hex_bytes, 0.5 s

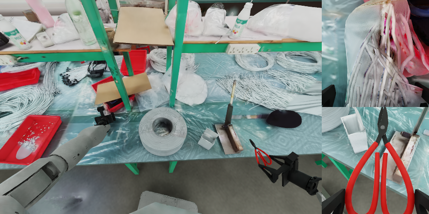R 502 649 145, -39 61 69, 87 1 49, 77. L -425 863 530, -27 59 76, 94 0 34, 89. Base. Head 12 54. Camera 886, 0 81 58, 100 0 0

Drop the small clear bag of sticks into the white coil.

8008008008008008009607E980C87F80B7FC7FB1E4800800800800800
